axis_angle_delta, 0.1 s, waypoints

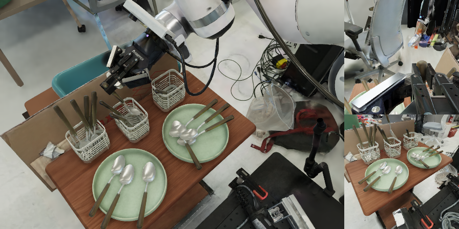R 661 96 291, -2 95 -32, 100 2 -2, 15. Camera 236 252 822, 42 -35 -84, -64 -77 0

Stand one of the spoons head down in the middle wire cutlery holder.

position: 1.0 -0.4 -0.1; rotation: 0.86 -0.51 0.05 1.9; gripper: 0.0
